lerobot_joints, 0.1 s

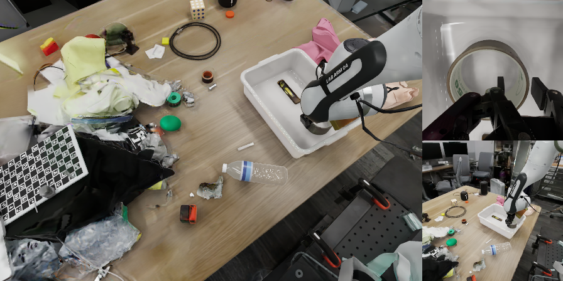R joints -2 33 -12 -135 20 167 -25, 462 -147 37, 0 -1 -100, 14 99 -1, 33. Camera 310 406 826, 35 -28 -89, -62 -78 0
{"j1.pos": -2.0, "j2.pos": 32.7, "j3.pos": -12.0, "j4.pos": -135.5, "j5.pos": 20.5, "j6.pos": 167.1, "j7.pos": -24.6, "grip.pos": 40}

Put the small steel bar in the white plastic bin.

{"j1.pos": -0.7, "j2.pos": 30.5, "j3.pos": -13.4, "j4.pos": -136.8, "j5.pos": 19.9, "j6.pos": 166.0, "j7.pos": -24.1, "grip.pos": 39}
